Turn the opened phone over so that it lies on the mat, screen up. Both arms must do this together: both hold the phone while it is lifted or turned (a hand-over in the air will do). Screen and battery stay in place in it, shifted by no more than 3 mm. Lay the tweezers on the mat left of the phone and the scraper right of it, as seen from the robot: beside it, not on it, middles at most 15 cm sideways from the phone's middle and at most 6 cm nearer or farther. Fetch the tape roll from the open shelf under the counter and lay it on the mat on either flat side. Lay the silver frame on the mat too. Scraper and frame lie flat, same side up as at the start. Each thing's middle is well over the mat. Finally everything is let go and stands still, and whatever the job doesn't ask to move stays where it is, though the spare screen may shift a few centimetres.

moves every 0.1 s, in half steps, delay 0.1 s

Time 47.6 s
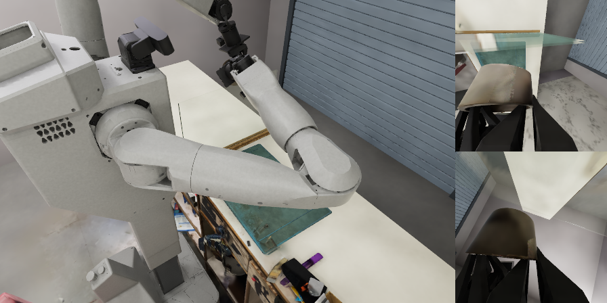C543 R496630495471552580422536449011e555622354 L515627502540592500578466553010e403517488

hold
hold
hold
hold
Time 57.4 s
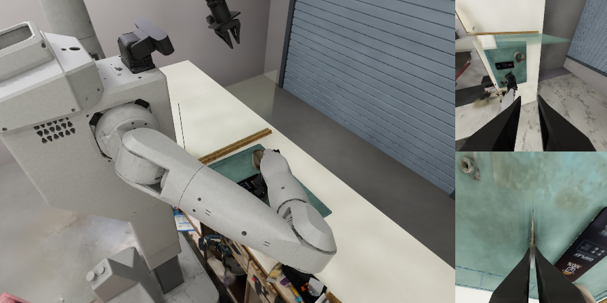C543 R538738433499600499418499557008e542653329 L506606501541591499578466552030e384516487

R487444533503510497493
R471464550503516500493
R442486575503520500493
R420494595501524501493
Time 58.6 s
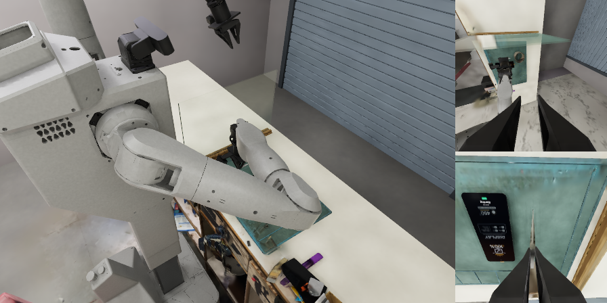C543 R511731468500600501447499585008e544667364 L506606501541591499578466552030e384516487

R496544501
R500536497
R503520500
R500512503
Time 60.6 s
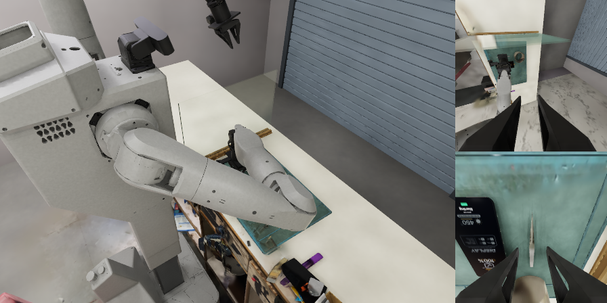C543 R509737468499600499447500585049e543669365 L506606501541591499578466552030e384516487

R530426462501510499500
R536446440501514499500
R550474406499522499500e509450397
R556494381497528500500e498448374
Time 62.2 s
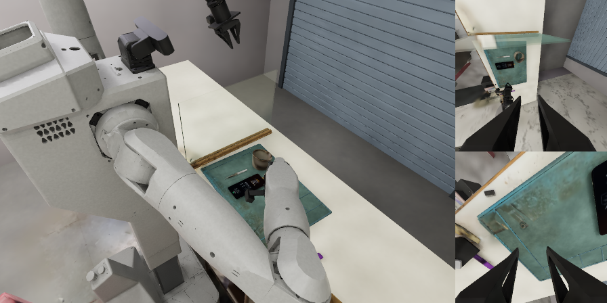C543 R541724405500600501498499600049e527640300 L506606501541591499578466552030e384516487

R536498418499518499500
R529500439499514499500
R539500412499520501500
R549500388499526501500
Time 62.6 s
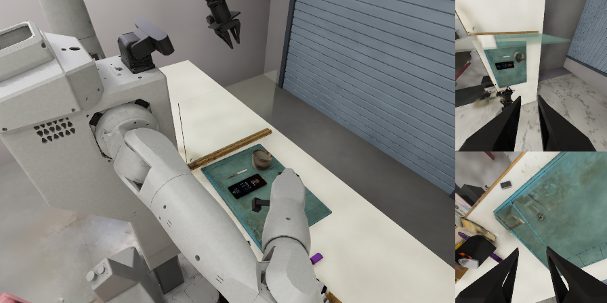C543 R547724392500600501508499600049e520633292 L506606501541591499578466552030e384516487

R559498364499532499500
R566498351496534499500
R559498361497532500500
R555498374497530500500
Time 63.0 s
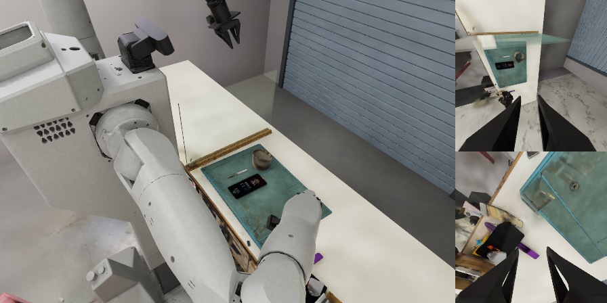C543 R558724369500600501527499596049e510624282 L506606501541591499578466552030e384516487

R550498387500528500500
R542502401500524500500e473460485
R538504411499520499500e483464492
R525520426499516501500e493476496
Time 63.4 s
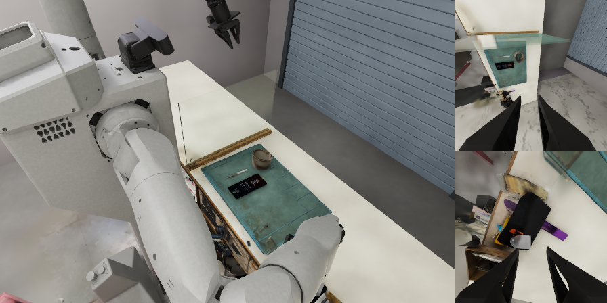C543 R567723350501600501542498591049e503618278 L506606501541591499578466552030e384516487

R517536432497514503500
R504538456497508503500
R500528486
R500514500
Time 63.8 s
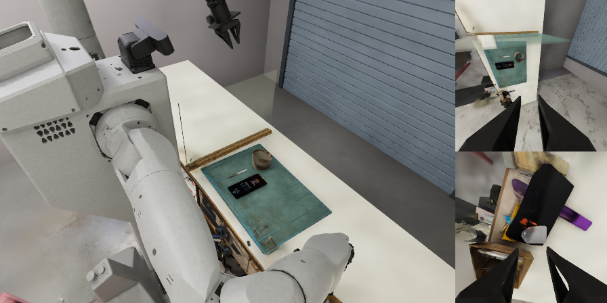C543 R570729340500600500549500587049e502616277 L506606501541591499578466552030e384516487

R500504503
hold
hold
hold
R494512503500494500525
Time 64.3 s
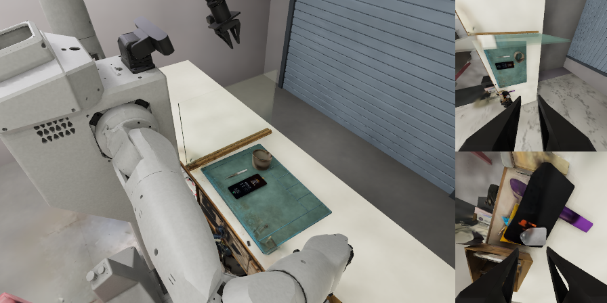C543 R571730340500600501549499587049e503617278 L506606501541591499578466552030e384516487

R489526506500488500525
R487534507499490501515
R489540506
R496530504
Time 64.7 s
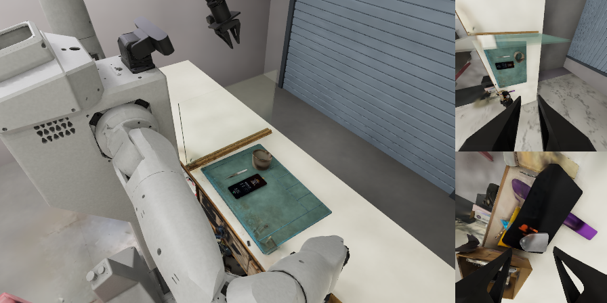C543 R569734341500600501544500590073e504618278 L506606501541591499578466552030e384516487

R501520501
R500514500
R501510499
R500510500
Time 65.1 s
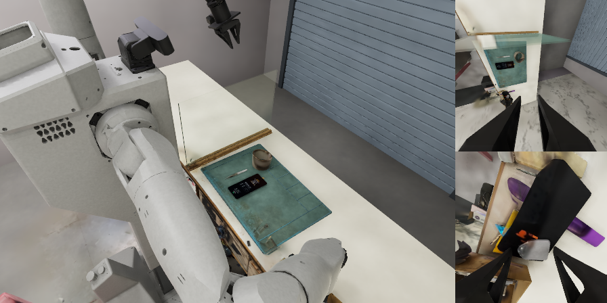C543 R569738341500600501543500590073e505620279 L506606501541591499578466552030e384516487

R500512500
R500510497
R500506497
R499506496
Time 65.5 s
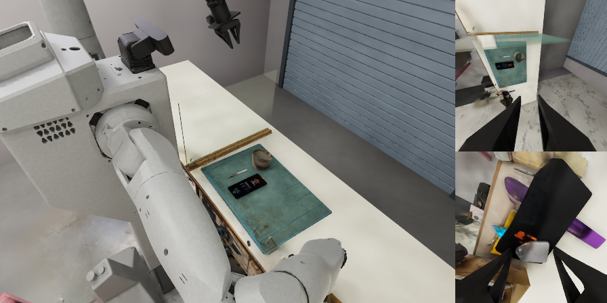C543 R569739342500600501543499590073e506621279 L506606501541591499578466552030e384516487

R499504496
R499504496
R499504496
R499504496
R500504497
R500504497500500500460
R499504496500500500460
R500504503501500499460
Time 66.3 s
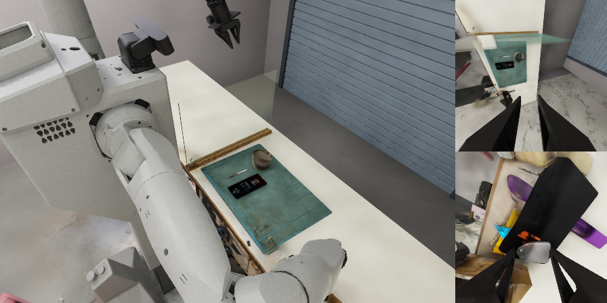C543 R569739341500600500543500590058e506621279 L506606501541591499578466552030e384516487

R499504504503500500460
R497502506503500500460
R499502504503500500460
R499484504
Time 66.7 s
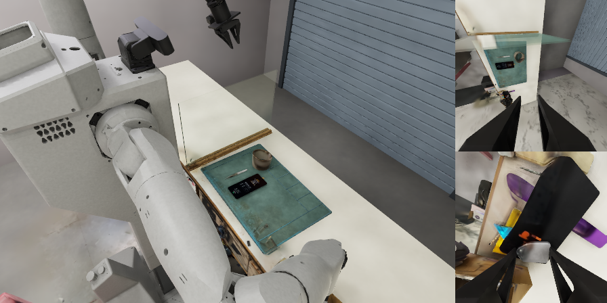C543 R569739341500600500543500590057e506620279 L506606501541591499578466552030e384516487

R497464506
R496446513
R496436521
R499450555
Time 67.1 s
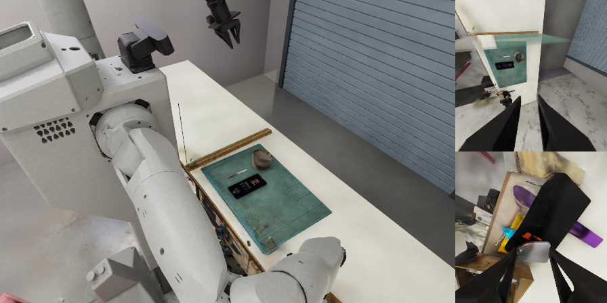C543 R567735342499600500543501590057e505619279 L506606501541591499578466552030e384516487

R489470579
R477488615503500500490
R468494640
R468494654503500500490
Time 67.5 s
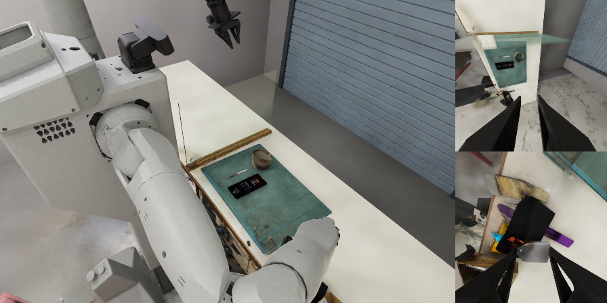C543 R565730355500600499546501589057e508622281 L506606501541591499578466552030e384516487

R470490659
R470490650
R470490642504498501490
R475490622
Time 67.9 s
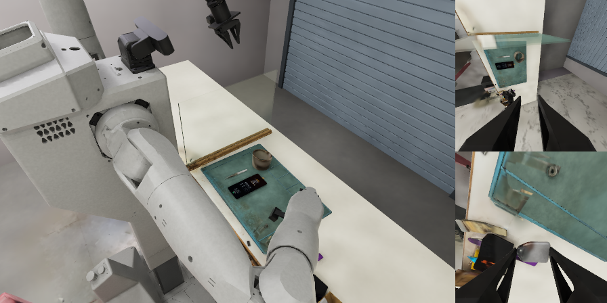C543 R559730382500600499547501588057e519634291 L506606501541591499578466552030e384516487

R479490612503500500490
R485502589e527560549
R488512572e520558542
R487538544e509550531
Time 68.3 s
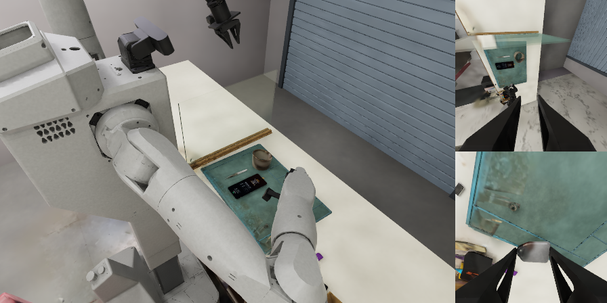C543 R556729402501600501547499588057e527644301 L506606501541591499578466552030e384516487

R480564511
R484550501
R501528501
R510510504
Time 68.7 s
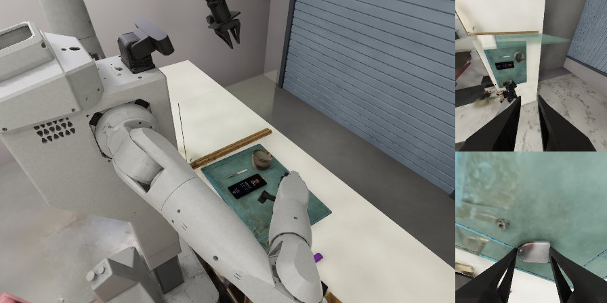C543 R553740405499600499547501588057e528651305 L506606501541591499578466552030e384516487

R506506503
R500500506
R503498506
R503498506
R503498506
R503498506
R503498506
R501498504
R503498506
R501498504503500500514
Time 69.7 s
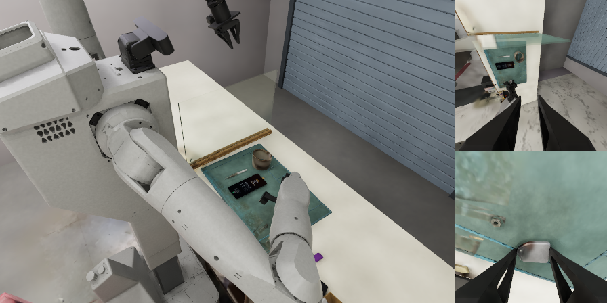C543 R554741405500600499547501588057e528652305 L506606501541591499578466552030e384516487

R503498506503500500513
R503498506503500500512
hold
hold
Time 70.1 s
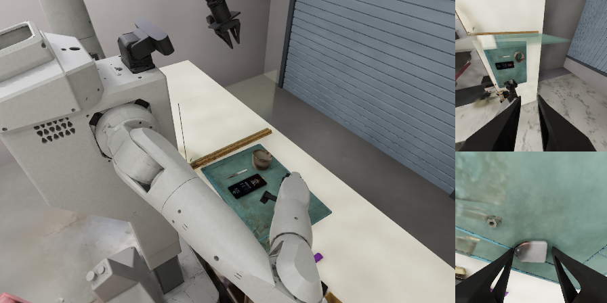C543 R555741406501600501547499588067e528652305 L506606501541591499578466552030e384516487

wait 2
R499480499
R499462499
R500438497501494499500
R504420490501490496500
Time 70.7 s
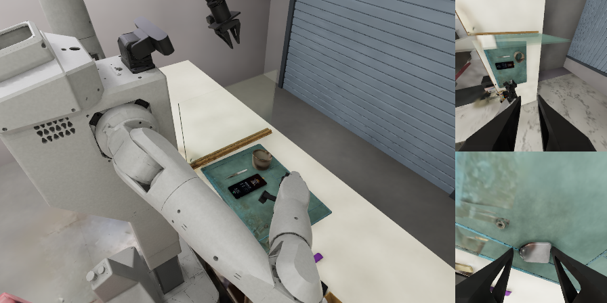C543 R552738405498600500546501589067e527650304 L506606501541591499578466552030e384516487

R503432472503478494500
R496456456503466497500
R487480428500450497500
R478492411499440499500
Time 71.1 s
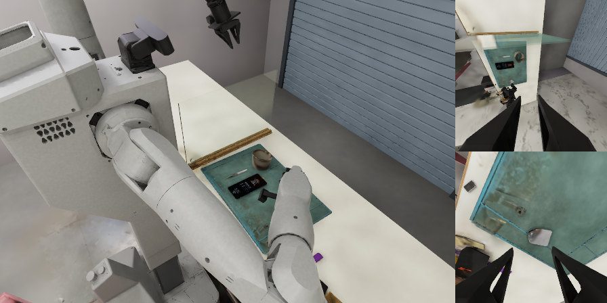C543 R552728399499600501528499596067e524642298 L506606501541591499578466552030e384516487

R473494397499434499500
R473494391499432499500
R473492391499430499500
R471494393499432499500
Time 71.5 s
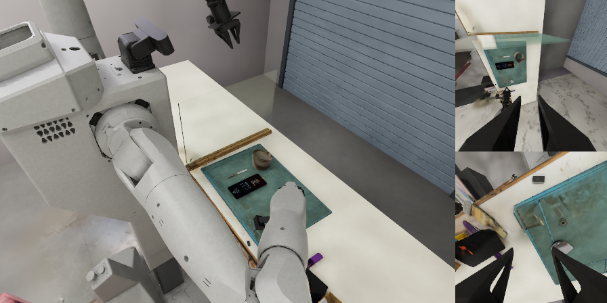C543 R546728381500600501479499598067e514629286 L506606501541591499578466552030e384516487

R473494403499438499500
R474494410499444499500
R480494424499452499500e465426482
R481498434499458499500e476430490
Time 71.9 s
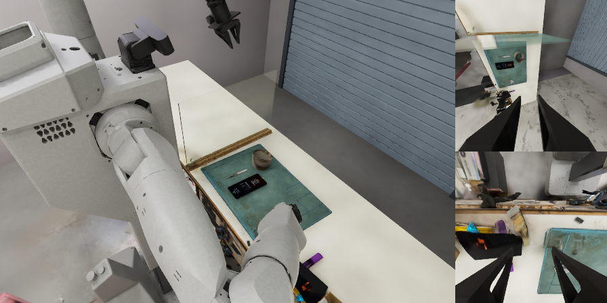C543 R541728363500600501441499580067e504615278 L506606501541591499578466552030e384516487

R483514446499462499500e489448497
R474530446497464503500e494462500
R480534460496480504500
R493526484
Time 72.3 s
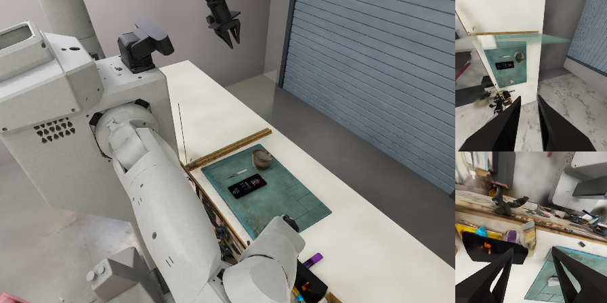C543 R537731354499600500424499565067e502608277 L506606501541591499578466552030e384516487

R506510506
R503502511
R504498507
R504496507
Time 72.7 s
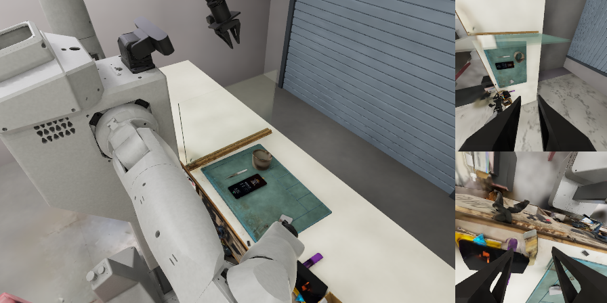C543 R537734352499600500424499564067e502608278 L506606501541591499578466552030e384516487

R504496507
R504496507
R503496506
R501498504
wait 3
R503516500500500500472
R504532501500500500472
